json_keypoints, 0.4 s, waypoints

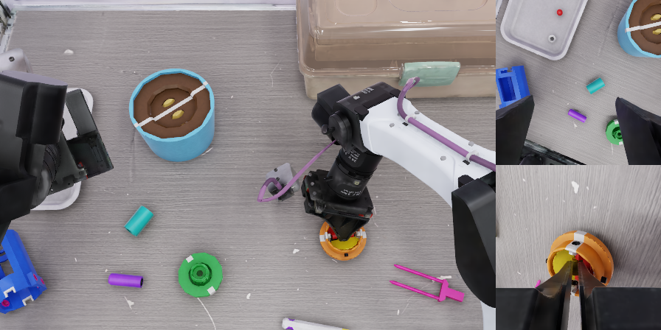R 266 -104 36, -41 30 -86, 91 10 -40, 8. L 281 284 257, 63 28 -73, 40 -92 -1, 90. Camera 0 8 856, 42 4 -90, 2 -100 -4
{"right": {"points": [314.6, -140.1, 139.1, 252.8, -105.1, 41.3, 278.4, -102.2, 30.2]}, "left": {"points": [205.8, 250.9, 344.7, 302.8, 233.7, 256.7, 258.9, 334.8, 257.7]}}

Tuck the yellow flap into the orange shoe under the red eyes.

{"right": {"points": [298.2, -138.4, 145.5, 263.5, -102.3, 35.9, 284.5, -100.0, 32.1]}, "left": {"points": [205.8, 250.9, 344.8, 302.9, 233.7, 257.0, 259.1, 334.8, 257.9]}}
